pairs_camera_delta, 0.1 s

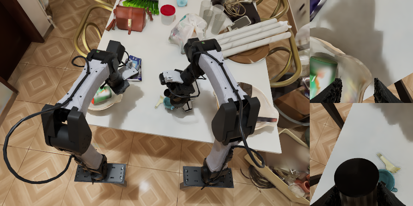R 71 -40 763, -50 54 68, -23 -84 49, 38. L -152 -64 810, 4 29 96, 66 71 -24, 36. Camera 858, 1 -46 -89

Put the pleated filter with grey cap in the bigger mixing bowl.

R: position x=+26 y=+4 z=-11 rotation rx=-3.5 ry=+4.7 rz=+7.7 grip=-11 | L: position x=+40 y=+7 z=+0 rotation rx=+6.0 ry=+1.2 rz=-11.7 grip=-1
